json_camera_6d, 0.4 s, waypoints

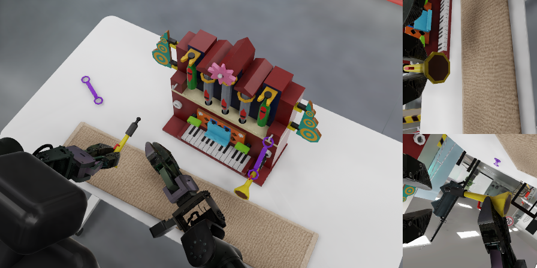R -126 28 1162, -55 -78 31, -39 -9 -92, 32. L -229 48 1199, 51 -17 84, -79 -48 38, 15. Camera 1204, 0 -49 -87
{"right": {"position": [-0.126, 0.028, 1.162], "rotation": [-0.740, 0.621, 0.259, -0.392, -0.086, -0.916], "gripper": 0.032}, "left": {"position": [-0.229, 0.048, 1.199], "rotation": [-0.341, 0.860, 0.380, -0.788, -0.482, 0.382], "gripper": 0.015}}

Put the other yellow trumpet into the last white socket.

{"right": {"position": [-0.126, 0.028, 1.162], "rotation": [-0.740, 0.621, 0.260, -0.393, -0.085, -0.916], "gripper": 0.033}, "left": {"position": [-0.179, 0.068, 1.173], "rotation": [0.005, 0.909, 0.417, -0.902, -0.176, 0.394], "gripper": 0.000}}
